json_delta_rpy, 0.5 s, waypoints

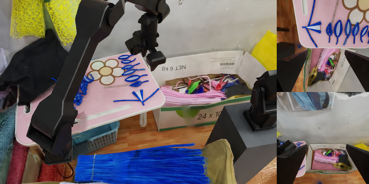R 353 -270 476, 77 1 -64, 2 -100 0, 86. L 358 -29 145, 1 0 -100, 98 19 1, 86. Camera -276 112 712, 64 -10 -76, -17 -99 -1

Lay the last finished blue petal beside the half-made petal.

{"done": true}
